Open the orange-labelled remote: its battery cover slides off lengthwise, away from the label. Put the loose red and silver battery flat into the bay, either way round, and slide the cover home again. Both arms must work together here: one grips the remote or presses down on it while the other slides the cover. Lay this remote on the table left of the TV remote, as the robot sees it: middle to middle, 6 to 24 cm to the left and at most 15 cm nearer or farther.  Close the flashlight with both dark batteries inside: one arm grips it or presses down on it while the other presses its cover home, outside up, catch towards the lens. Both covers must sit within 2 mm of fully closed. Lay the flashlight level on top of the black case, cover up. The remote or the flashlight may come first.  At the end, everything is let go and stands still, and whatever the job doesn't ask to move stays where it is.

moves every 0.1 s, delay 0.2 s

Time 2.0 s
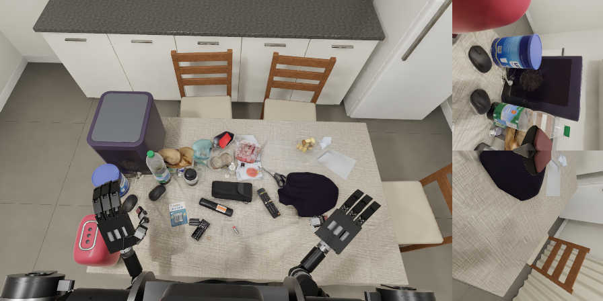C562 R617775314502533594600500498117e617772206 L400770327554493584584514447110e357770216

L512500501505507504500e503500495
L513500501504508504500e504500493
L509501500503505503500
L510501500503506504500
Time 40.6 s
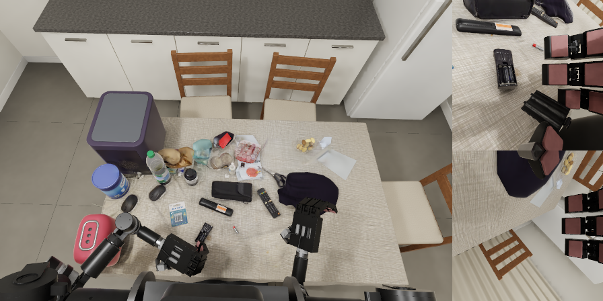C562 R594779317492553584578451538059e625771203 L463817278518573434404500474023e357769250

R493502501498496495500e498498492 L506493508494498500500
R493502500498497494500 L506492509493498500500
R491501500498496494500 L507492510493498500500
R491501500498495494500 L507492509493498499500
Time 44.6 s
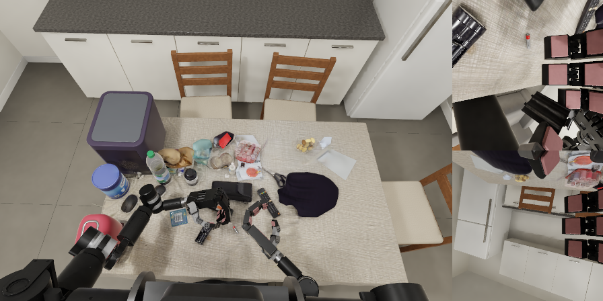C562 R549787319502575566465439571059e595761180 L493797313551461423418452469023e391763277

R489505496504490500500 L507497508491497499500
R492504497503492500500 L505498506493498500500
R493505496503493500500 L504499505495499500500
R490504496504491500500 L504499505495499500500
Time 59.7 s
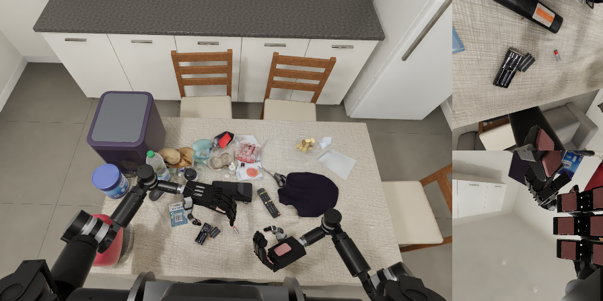C562 R541794302419540542443432455044e638766246 L478798316531498405424439477111e383755291

R507498501 L495501500504503502500
R502499501e506498501 L494505499505505503500
L491508498509508506500
L492506499508507505500
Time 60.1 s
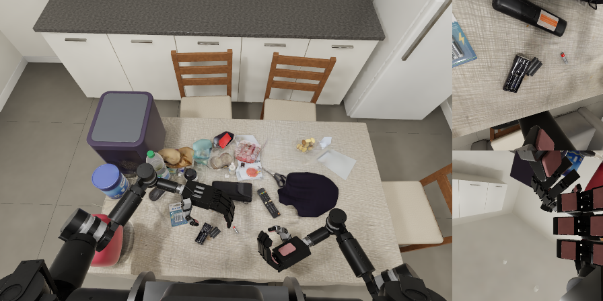C562 R545793302419540542443432455044e641765245 L475799316525508403426438476110e381753292

L493508499508506504500
L493511498510507505500
L493509498509507505500
L493509498508507505500
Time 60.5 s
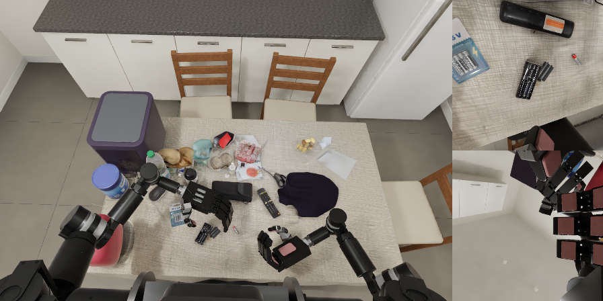C562 R545793302419540542443432455044e642765246 L472803315514522404428436475110e381752294

L494510498508507505500
L494509499508507504500
L496505500505504502500
L496504499504503503500
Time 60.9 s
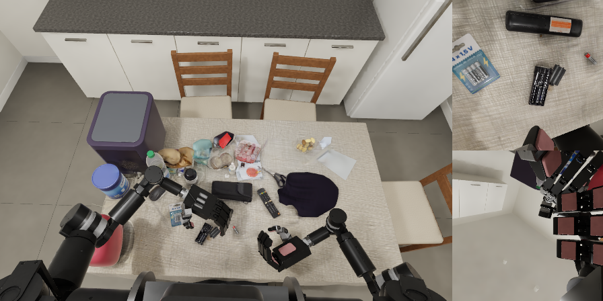C562 R545793302419540542443432455044e642765246 L469807314502536407429434474110e381751295

L495507498506505504500
L495507499506505503500
L496506499505504503500
L496505499504504503500
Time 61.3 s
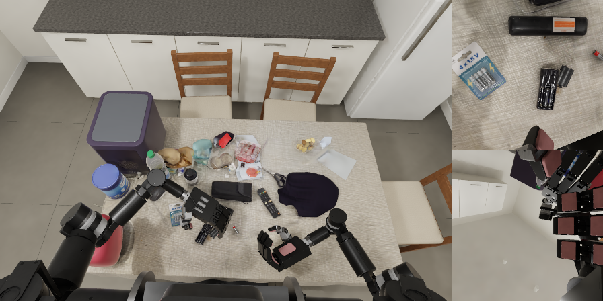C562 R545793302419540542443432455044e642765246 L467809314494543410430434473110e381751296

L496504500504504502500
L497504500504503502500
L497504499504503502500e504504495
L497504500503503502500e505504495
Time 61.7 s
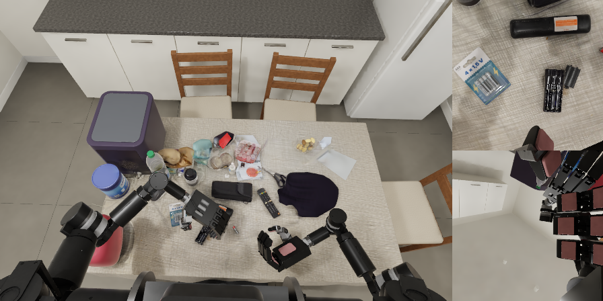C562 R545793302419540542443432455044e642765246 L466812314488549414431433472110e381751296

L498503499502502501500
L497503499503502501500
L497503500502502502500
L498502500502502502500
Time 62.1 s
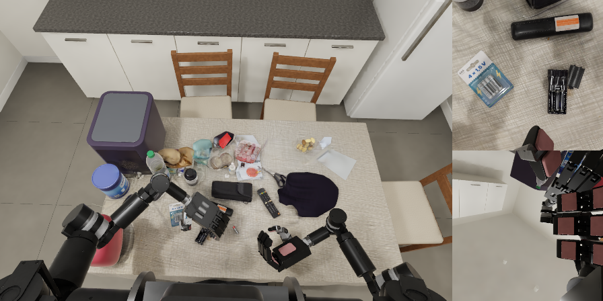C562 R545793302419540542443432455044e642765246 L465813313484553417431434471110e382752295

L498502500502502501500
L498502500
L498501500501501501500e504503496
L498502500e505504496
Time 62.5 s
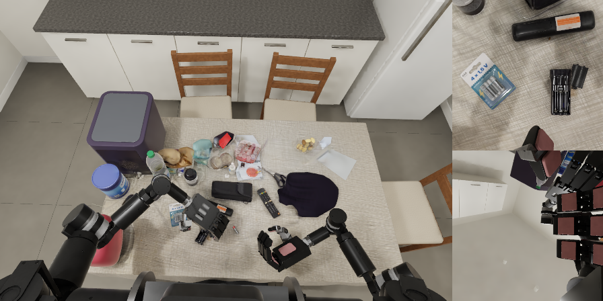C562 R545793302419540542443432455044e642765246 L465814313481555419431433471110e382752294

L499502500502501501500
L498502500502502501500
L498502499502502501500
L498502500
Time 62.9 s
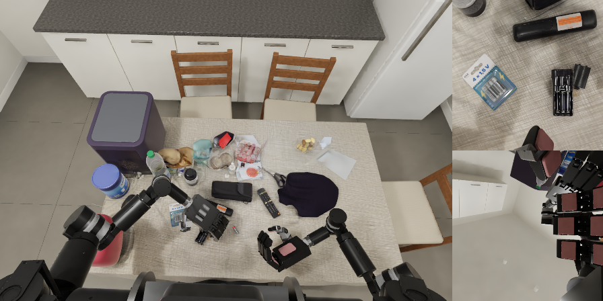C562 R545793302419540542443432455044e642765246 L464815313480556420432433470110e383753293

L497502500501501501500
L497502500502502502500
L498502500502502502500
hold
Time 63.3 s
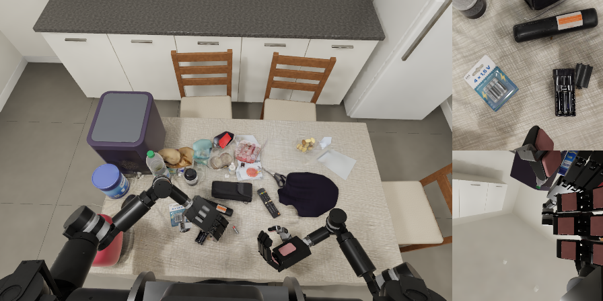C562 R545793302419540542443432455044e642765246 L464816313477558422432433470110e383753293

hold
Le503502497
Le503502497
hold
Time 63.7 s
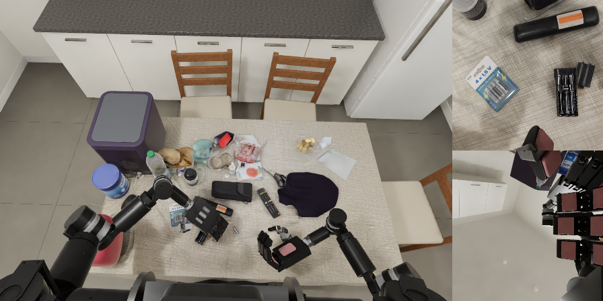C562 R545793302419540542443432455044e642765246 L463816313476559423432433470110e383753293

hold
hold
hold
hold
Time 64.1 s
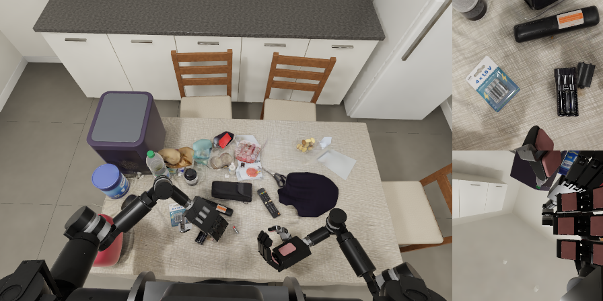C562 R545793302419540542443432455044e642765246 L463816313475559423432433470110e383754293

hold
L495505499499500501500
L491509498497500502500
L490509498496500502500
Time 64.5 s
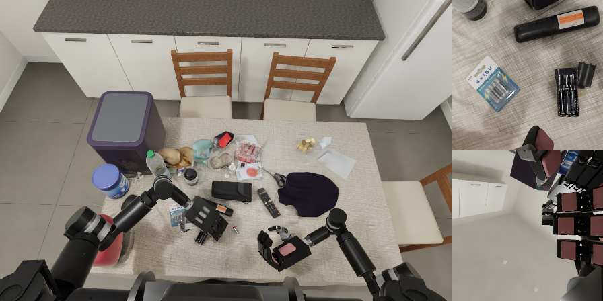C562 R545793302419540542443432455044e642765246 L463816313475559423433433470110e384754292

L491508499496500502500
L491509499496500502500
L494506499
L496506499
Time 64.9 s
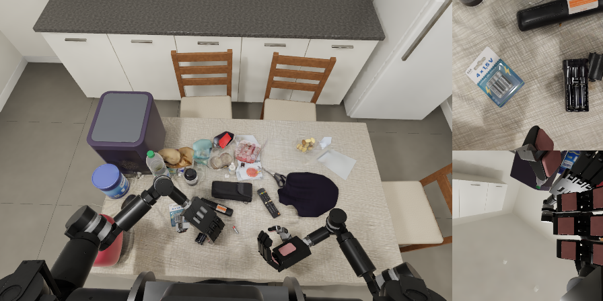C562 R545793302419540542443432455044e642765246 L458821312473553420435429474111e384753293

L495510499498500501500
L496508499e508502498
L499505500e506503496
L501506499
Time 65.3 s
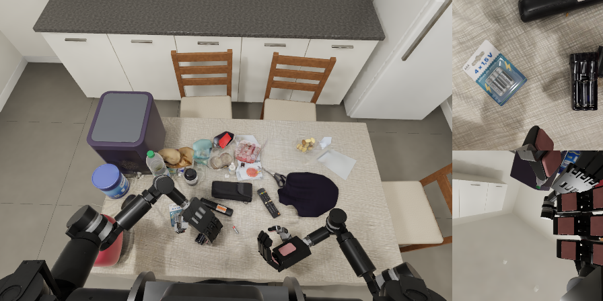C562 R545793302419540542443432455044e642765246 L456824312472551419436427476110e385754293

L502503494500497500500
L503501490500495500500
L503501488500495500500
L504501487500495500500
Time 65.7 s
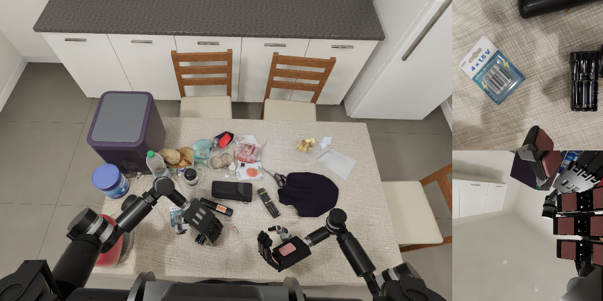C562 R545793302419540542443432455044e642765246 L457825311474551418437427475110e386755291

L502501491500496500500
L501500491500496500500
L502500488500495500500
L502501490500496500500
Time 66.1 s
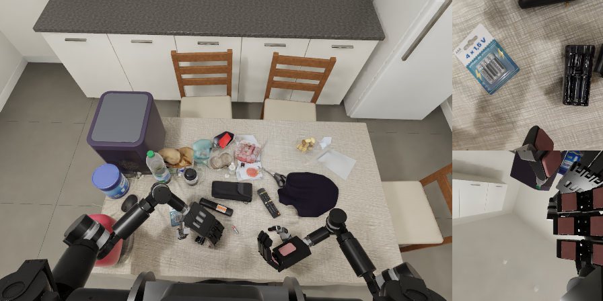C562 R545793302419540542443432455044e642765246 L458826306480551416439427470110e382759286

L501501490500496500500
L502500488500495500500
L502501488500495500500
L501501487500495500500
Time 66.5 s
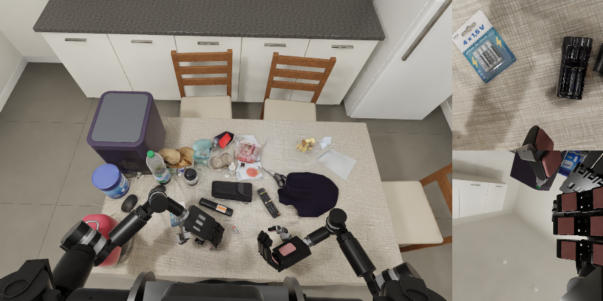C562 R545793302419540542443432455044e642765246 L459825301487551415441427465110e378762279

L500500486500495500500
L500501486500494500500
L500501486500494500500
L500501488500496500500
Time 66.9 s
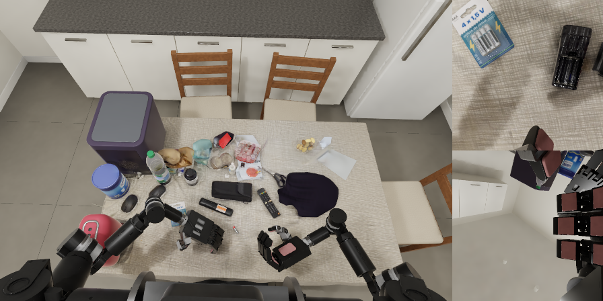C562 R545793302419540542443432455044e642765246 L460825295495551414444427460110e374766273

L500501488500496500500
L499500487500494500500
L498500486500494500500
L499501486500495500500
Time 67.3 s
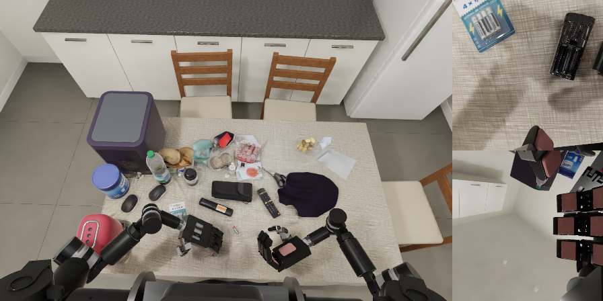C562 R545793302419540542443432455044e642765246 L460826290502551414448427456110e371768265

L499501487500495500500
L498500487500495500500
L498500486500494501500
L498501486500494501500
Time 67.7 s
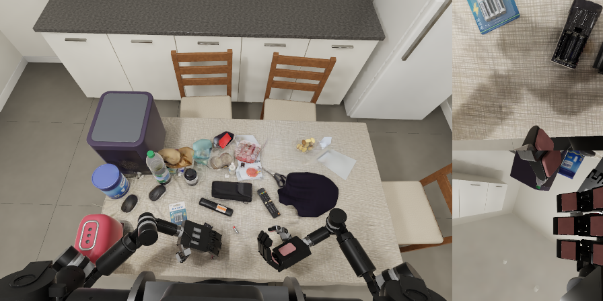C562 R545793302419540542443432455044e642765246 L459826284509551414452427452110e368771257

L497501486500495500500
L497501486500495500500
L497501486500494500500
L496500486499494500500
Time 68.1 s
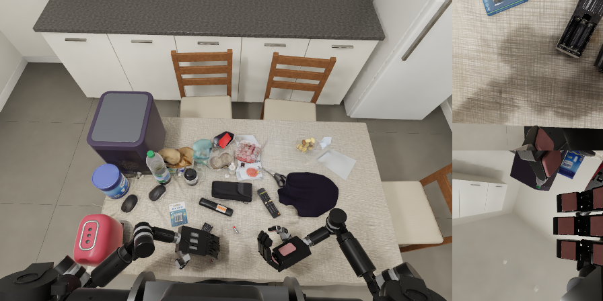C562 R545793302419540542443432455044e642765246 L458825279516551415456427448110e366772249

L496500486499495500500e491500481
L496501486500495500500
L496501487500495500500
L495501487500494500500
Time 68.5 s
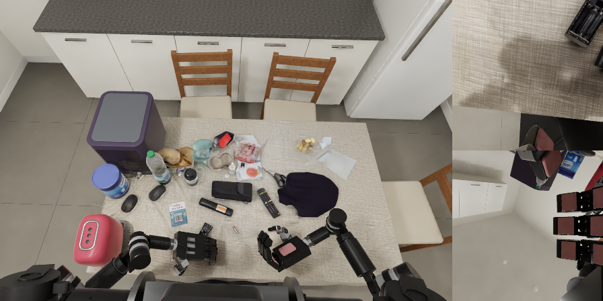C562 R545793302419540542443432455044e642765246 L456825273524551417461427444111e362772239

L495501486500494500500
L495500486500494500500
L494500486500494500500
L495501487500495501500
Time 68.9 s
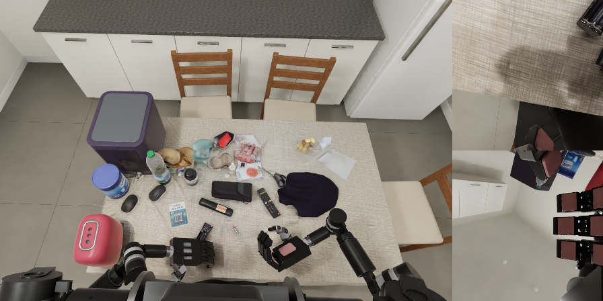C562 R545793302419540542443432455044e642765246 L454826267532551420466427440110e359772229

L495501487500494501500
L494500487499494500500
L493500487499494500500
L493501487500494500500
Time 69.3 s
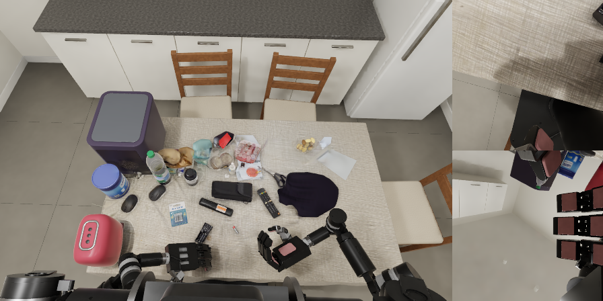C562 R545793302419540542443432455044e642765246 L452826262539551423472427438111e358770218

L494501487500494500500
L493501487500494500500
L492500487500494500500
L491500488499494500500
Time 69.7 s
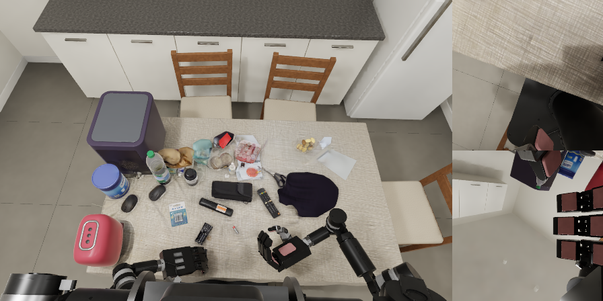C562 R545793302419540542443432455044e642765246 L449826257546551427478427435111e356766207

L492501488499494500500
L492501488500494500500e504487471
L491500488500493500500e504486471
L492500488499493500500
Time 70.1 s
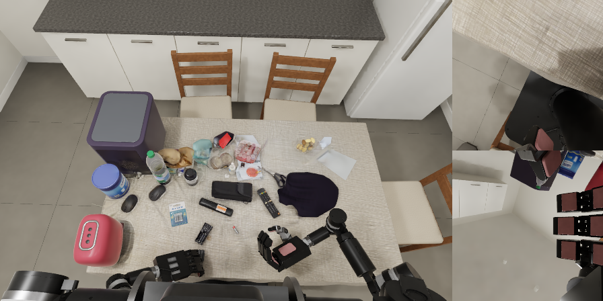C562 R545793302419540542443432455044e642765246 L445826252553551432484427433111e354762196

L491501488499494501500
L490500489500493501500
L491500490500493500500
L491500490499494500500
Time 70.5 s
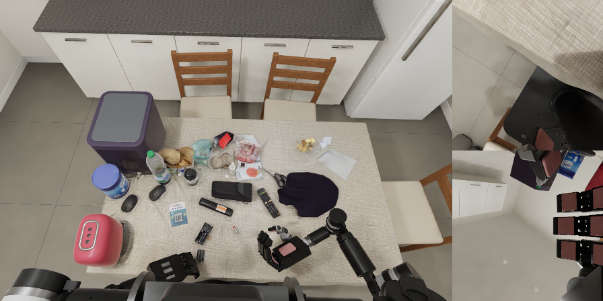C562 R545793302419540542443432455044e642765246 L441826248560551438492427432111e354755185

L491500491500494500500
L494500494500496500500
L498494497
L501486501
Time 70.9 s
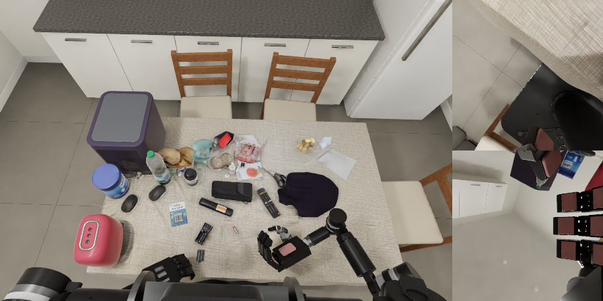C562 R545793302419540542443432455044e642765246 L438825244565551444498427432111e354749177

L507478505
L511473509
L507484506
L502497502e507500497
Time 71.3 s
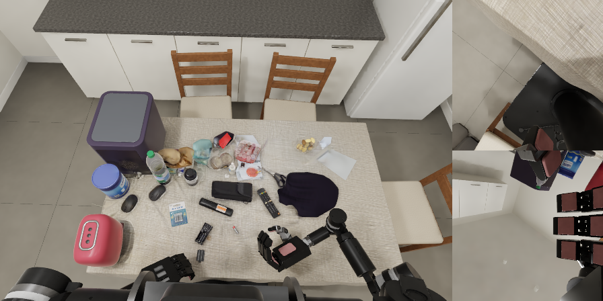C562 R545793302419540542443432455044e642765246 L439818245565551444498426432111e357749175

Le505499497
hold
hold
hold
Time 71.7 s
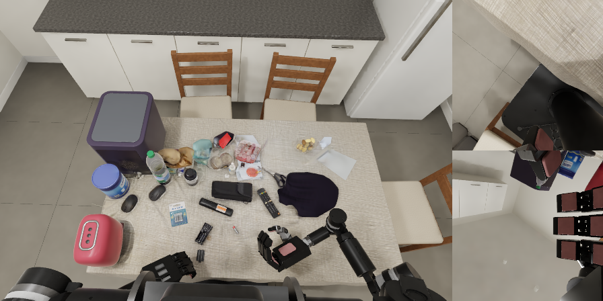C562 R545793302419540542443432455044e642765246 L441816246565551444498427432111e360750175

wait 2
L500500506501505500500
L500500512501509500500
L499500514501508500500
L499500514501509500500
L499501514502510500500
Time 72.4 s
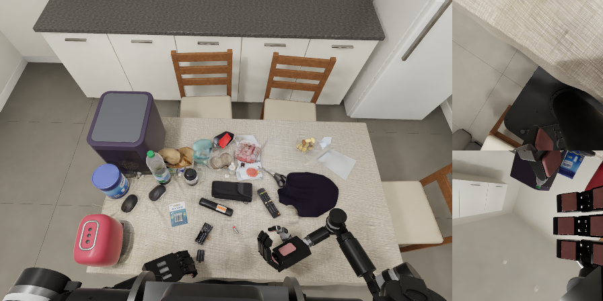C562 R545793302419540542443432455044e642765246 L441816249560551439493427432111e357754182

L499501516502510500500
L500500512501508500500
L500500513501508500500e499511524
L500501514501510500500e500512529
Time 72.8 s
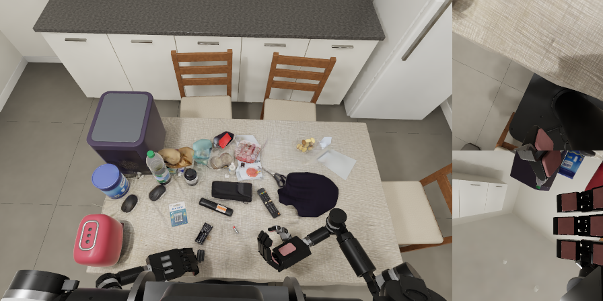C562 R545793302419540542443432455044e642765246 L441816254551552431482428433111e352761197

L500500516502510500500
L499500512501508500500
L500500512501508500500
L500500514501509501500
